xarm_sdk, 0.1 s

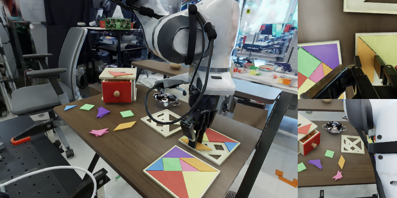R 624 -170 19, -1 0 -100, 100 -3 -1, 29. Camera 249 -348 318, 65 64 -41, 71 -70 4
arm.set_servo_cartesian([623.5, -170.4, 19.0, -179.5, 0.1, 88.3])
arm.set_gripper_position(272)

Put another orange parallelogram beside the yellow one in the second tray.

arm.set_servo_cartesian([625.2, -172.3, 19.1, -179.8, 0.2, 88.5])
arm.set_gripper_position(4)
